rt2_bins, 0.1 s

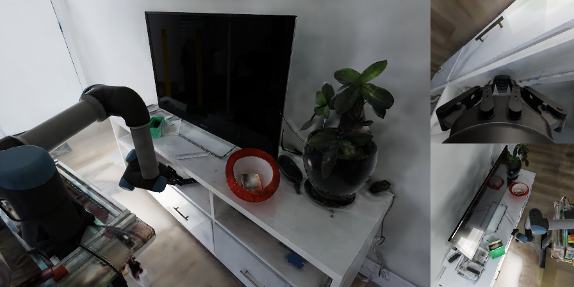R 595 59 34, 44 -57 -69, 79 62 -1, 35. Camera -174 -625 882, 74 43 -53, 47 -88 -5

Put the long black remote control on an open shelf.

0 128 128 126 128 128 128 255
